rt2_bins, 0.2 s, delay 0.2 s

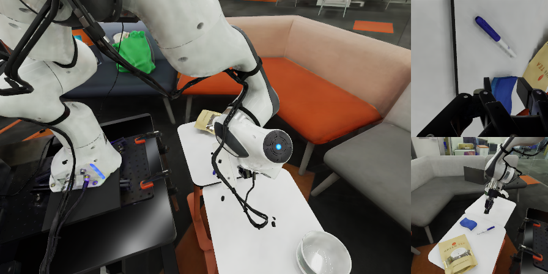R 457 -105 106, 4 60 -80, 6 80 60, 38. Camera 218 -551 699, 20 70 -69, 95 -32 -5

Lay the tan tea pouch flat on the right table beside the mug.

0 124 142 125 134 129 123 145
